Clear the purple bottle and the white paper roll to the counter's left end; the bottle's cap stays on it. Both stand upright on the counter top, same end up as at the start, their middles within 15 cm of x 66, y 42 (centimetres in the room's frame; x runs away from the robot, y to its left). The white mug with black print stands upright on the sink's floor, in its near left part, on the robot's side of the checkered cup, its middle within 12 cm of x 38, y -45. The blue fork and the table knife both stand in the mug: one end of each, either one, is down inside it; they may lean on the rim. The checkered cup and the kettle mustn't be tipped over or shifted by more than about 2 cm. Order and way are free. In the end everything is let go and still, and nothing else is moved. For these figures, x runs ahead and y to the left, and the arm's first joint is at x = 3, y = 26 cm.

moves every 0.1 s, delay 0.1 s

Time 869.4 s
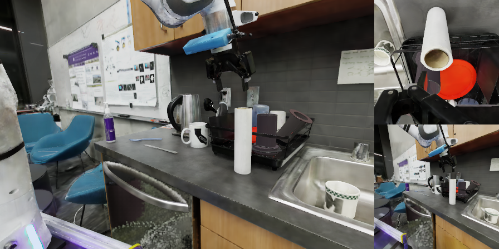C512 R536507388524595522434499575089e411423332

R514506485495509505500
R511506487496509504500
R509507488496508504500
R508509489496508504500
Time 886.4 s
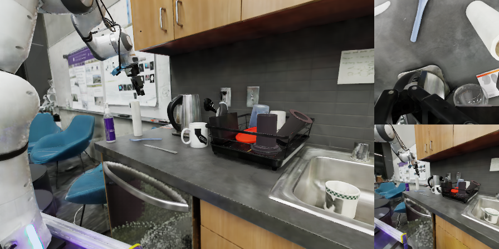C512 R438511503524597510457502590088e414436376

R533503461502503501500
R532505460
R530506460502501501500
R529508460502501501500
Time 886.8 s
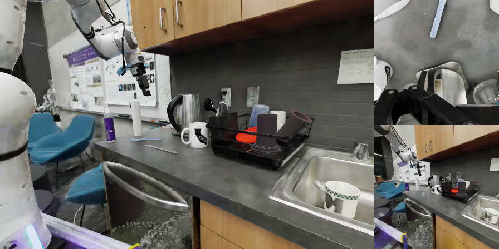C512 R449512492524597508461502592088e414431369

R528510459
R527512459
R526513459503499500500
R528514463503499500500
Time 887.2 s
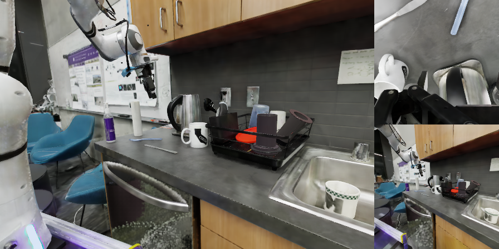C512 R458516481524597507464503593088e413428361

R531514466503500500500
R533514470503500501500
R538514476503502501500
R541514482503503501500
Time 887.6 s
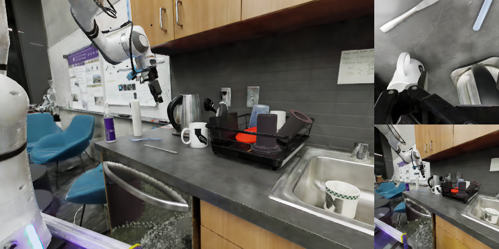C512 R468520470525597506466503594088e413426356

R543513486503503500500
R545514493503504500500
R548515499503504500500
R550517503503505500500
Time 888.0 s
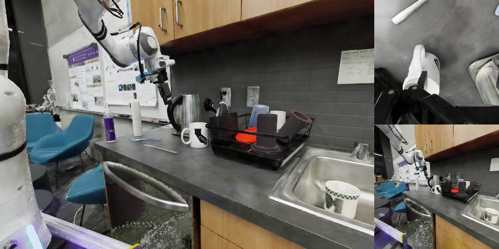C512 R480524464525597505472502596088e415426356

R553517508502505500500
R554516512502505500500
R552514514502505500500
R544512516502504500500
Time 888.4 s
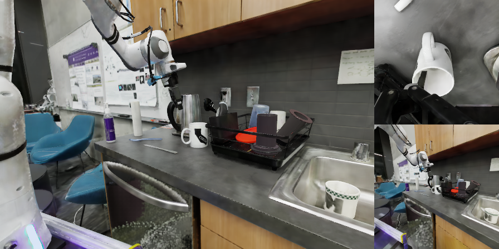C512 R493528462525597504479501598088e420429359

R538511516502504499500
R533511515502505499500
R529510514501505499500
R526509512501505499500
